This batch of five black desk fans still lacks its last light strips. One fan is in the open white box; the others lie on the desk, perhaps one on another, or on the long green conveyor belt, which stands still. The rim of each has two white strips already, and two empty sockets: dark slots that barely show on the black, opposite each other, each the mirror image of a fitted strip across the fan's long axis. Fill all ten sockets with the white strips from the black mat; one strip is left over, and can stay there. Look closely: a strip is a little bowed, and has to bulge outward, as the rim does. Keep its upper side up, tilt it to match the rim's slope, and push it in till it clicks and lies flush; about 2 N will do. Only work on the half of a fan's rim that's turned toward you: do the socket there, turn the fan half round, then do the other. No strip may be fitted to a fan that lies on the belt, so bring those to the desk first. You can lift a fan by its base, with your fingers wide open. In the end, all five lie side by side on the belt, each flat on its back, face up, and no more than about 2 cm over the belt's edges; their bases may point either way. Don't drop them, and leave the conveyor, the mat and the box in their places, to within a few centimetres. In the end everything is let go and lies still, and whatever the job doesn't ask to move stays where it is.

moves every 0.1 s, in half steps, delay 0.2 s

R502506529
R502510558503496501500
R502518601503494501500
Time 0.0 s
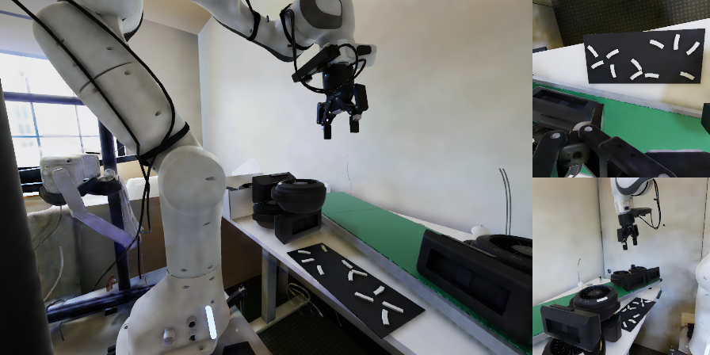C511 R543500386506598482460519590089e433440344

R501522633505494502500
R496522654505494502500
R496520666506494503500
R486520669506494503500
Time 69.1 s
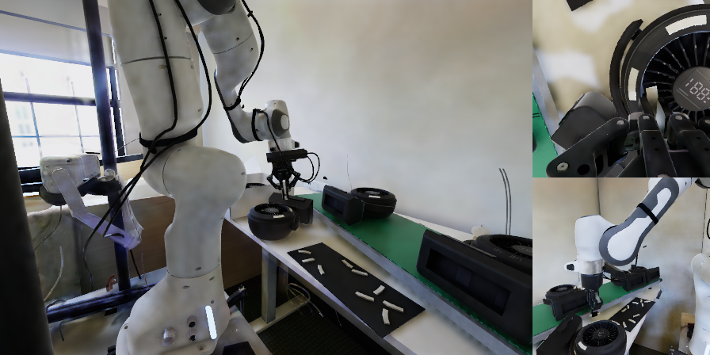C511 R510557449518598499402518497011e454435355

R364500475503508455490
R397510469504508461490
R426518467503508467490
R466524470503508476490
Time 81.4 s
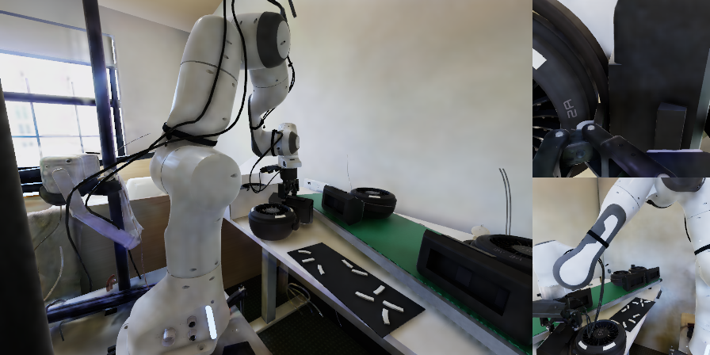C511 R524574476506600496557500582086e482446385

hold
hold
hold
hold
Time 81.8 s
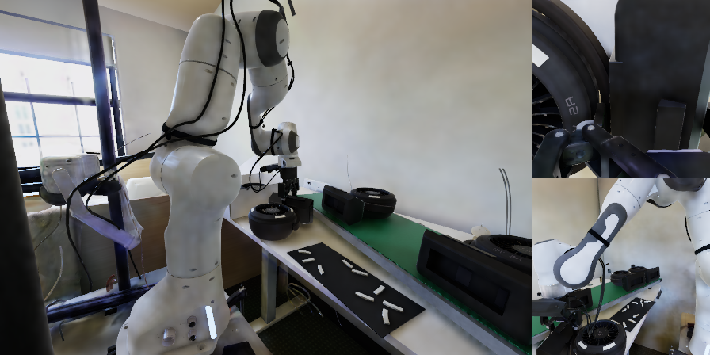C511 R524574475506600496557500582086e482445385

R500502500498500501479
R500502500498500501479
R500502500498500501483
R499502498498500501487
R499502498498500501487
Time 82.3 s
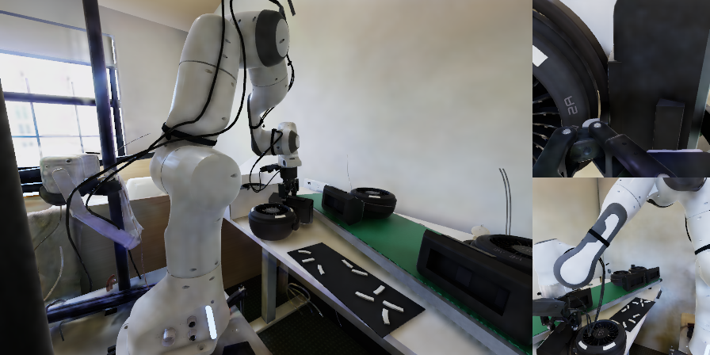C511 R524574476506600496557499582078e482445385

R499502498498500501487
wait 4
R500490500
R500476500
R501454502499500498490
R502432508
R502402512
R500376518505498497490
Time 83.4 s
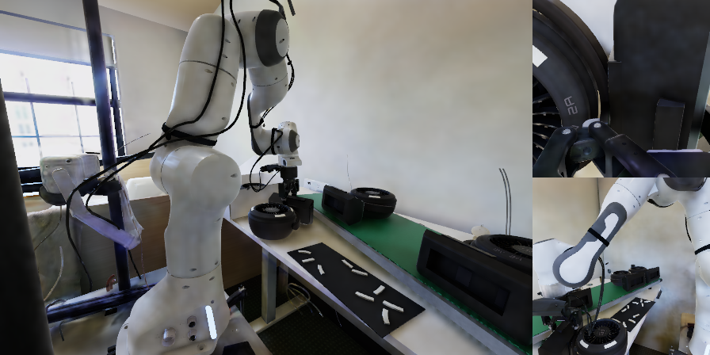C511 R524573474506600493557502582078e481444384

R499350519508498498490
R498334517509496500490
R497326515509496500490
R496324514509494500490
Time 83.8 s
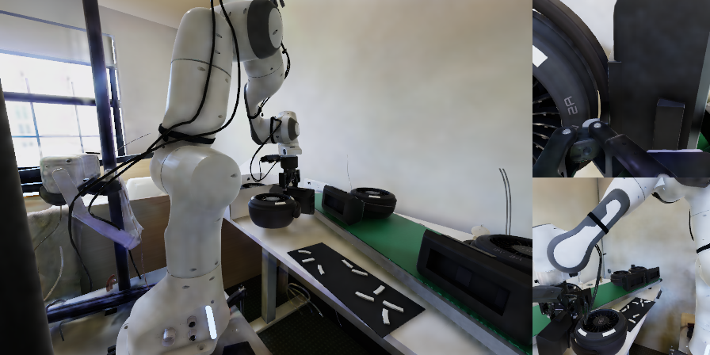C511 R524558474507599492559502581078e476442379

R496326514510494502490
R497330515508492502490
R499340523508484502490
R503350530508476502490
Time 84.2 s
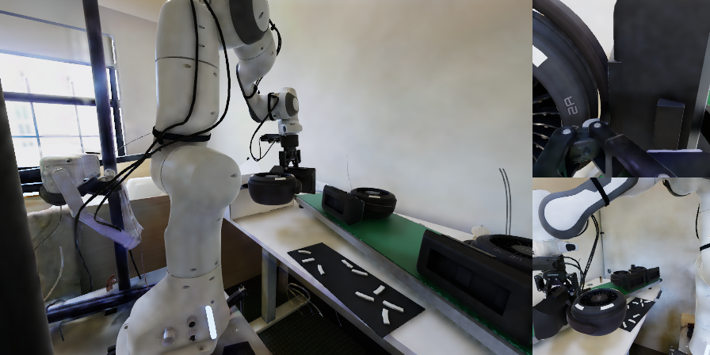C511 R524535474508599493559501581078e469439374

R508374548508456502490
R511396560508438502490
R516426573506416503490
R519448583505402504490
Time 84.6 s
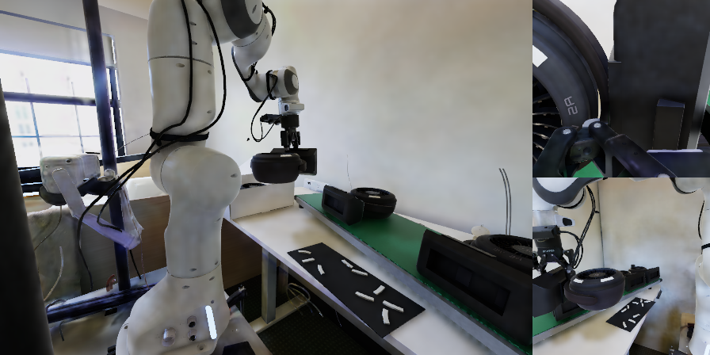C511 R525518476510599494545501589078e467438372

R527466588504392503490
R533474591503386501490
R541476589504382498490
R546474591504380498490
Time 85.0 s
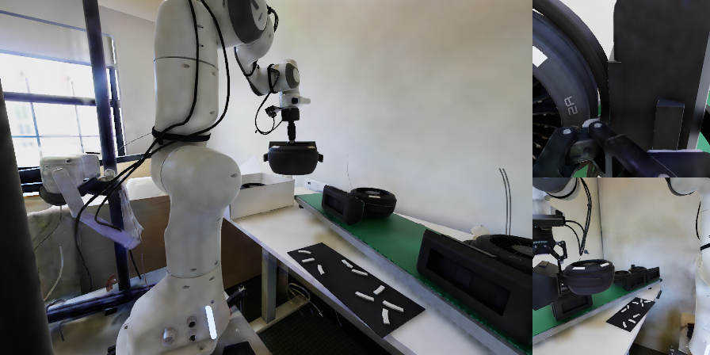C511 R526514484509600498497502600078e471439375

R556470592505380497490
R563470593505380497490
R577468593507382496490
R586468593505382497490
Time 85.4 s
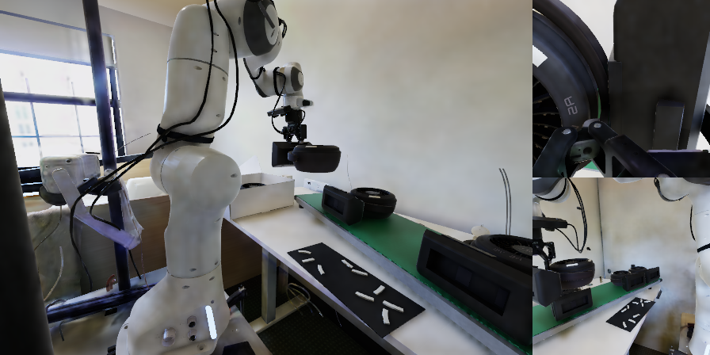C511 R531514492508600501441503581078e477443382

R596468594505384497490
R604468597506384499490
R606468597508394498490
R607470595509402500490
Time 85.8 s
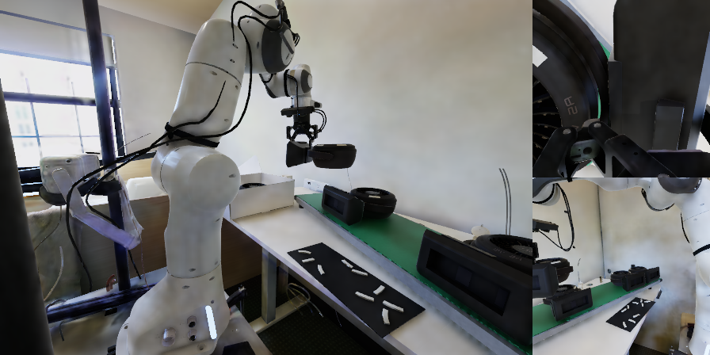C511 R541514501505600503406504535078e487450390

R599474588511418499490
R590478583511432499490
R570492576512448498490
R557502572514462497490
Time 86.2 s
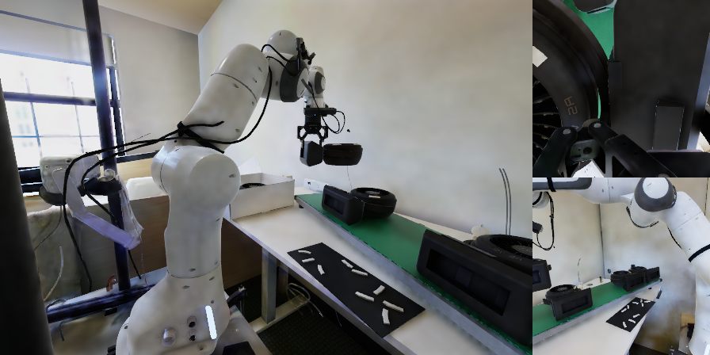C511 R554515507501600502400502492078e497464401

R546514561518474495490
R534532547515482494490
R526548540513488495490e512508496
R522558538512490493490
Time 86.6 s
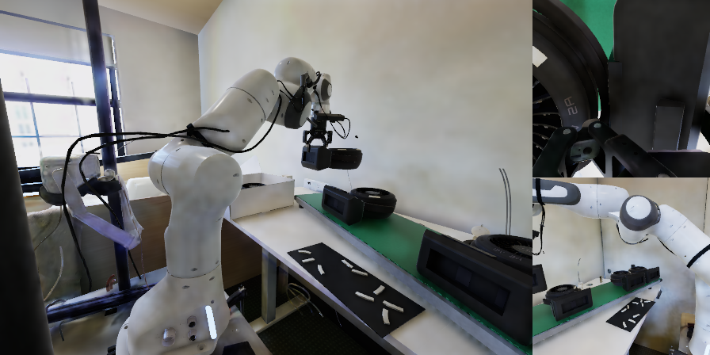C511 R559522512499600503402499478078e502475408

R519566535512492493490
R517568532511492492490
R516568530511494492490
R517568527511494492490
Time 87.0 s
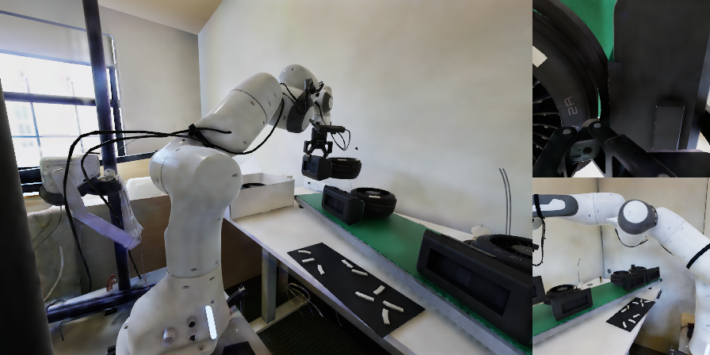C511 R560535515498600504403499477078e504478408

R516562526511494492490
R517556523511496492490
R517542523511496492490
R517530523510496490490
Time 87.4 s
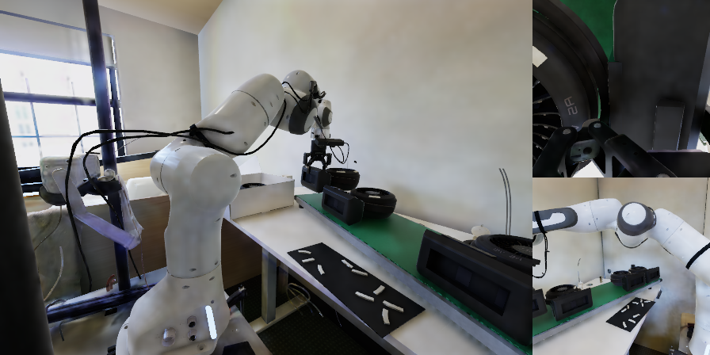C511 R561549516497600504403498476078e506479408

R516518521510498490490
R514510522510498493490
R514504522510498493490
R516500521510498493490
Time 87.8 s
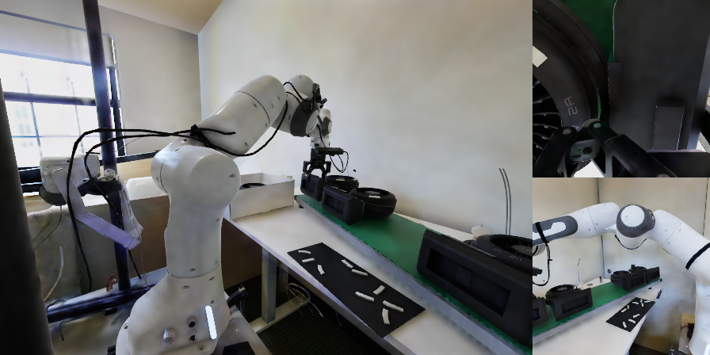C511 R560558515497600503403498475078e507480407

R517498523510498493490
R517498523510500493490
R515502519511500494490
R511510517511500494490
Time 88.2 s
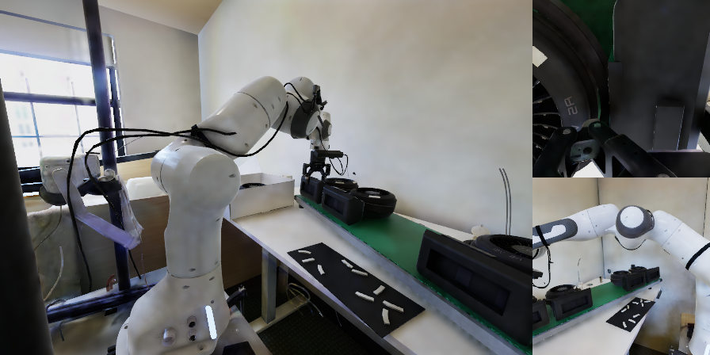C511 R560560515496600502403497475078e507480408

R509514513509500495490
R505520509509498495490
R505518509507498496490
R505516509507498496490
R506514511508498498490
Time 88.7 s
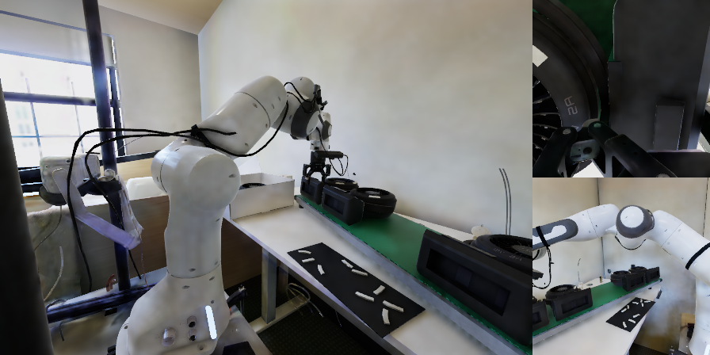C511 R560560515497600503403498475078e507480407

R504514512508498498490
R504514512508498498490
R504514512508498498490
R504514512508498498490
R504514512508498498490
R503514505508498498514
R502514499508498498508
R502502499508498498508
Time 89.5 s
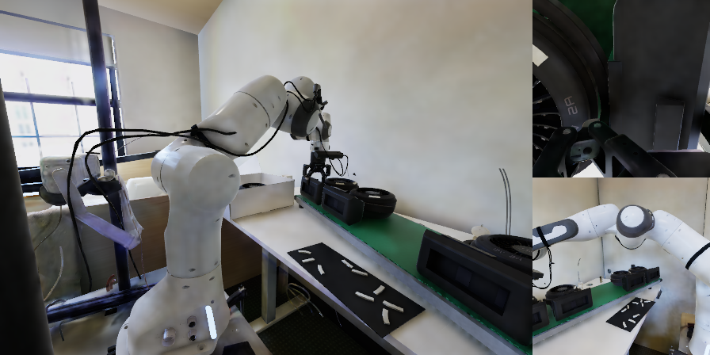C511 R560560515497600503403498475078e507480407

R502484504508498498500
R498450510509498495500
R493426513509496495500
R473410521507492496500
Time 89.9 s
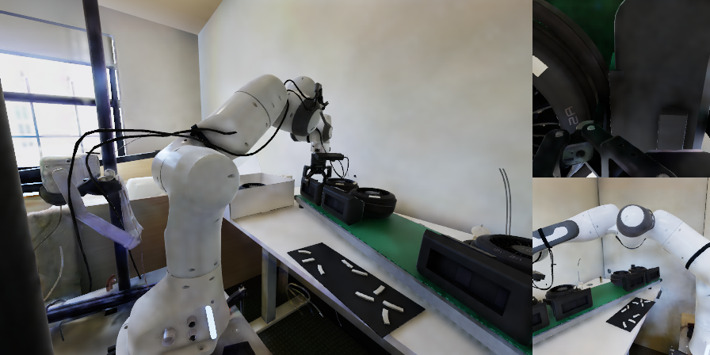C511 R561561513497600503403498476086e507478406

R453402527506490499500
R421416542506484499500
R396432556504480498500
R370458563504476498500
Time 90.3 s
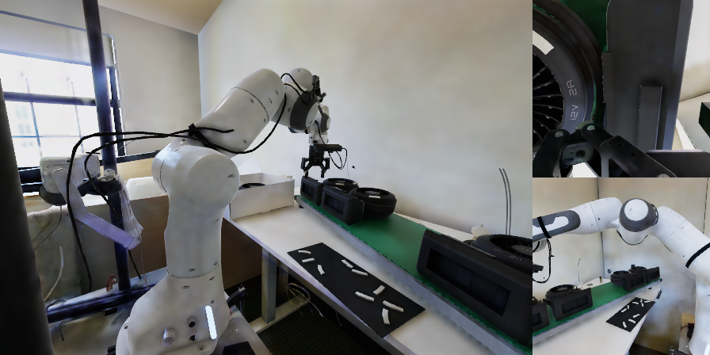C511 R556549515498600504404499473086e504474406

R356476566503474496500
R349488556503474496500
R346494544502476495500
R346494526502478495500
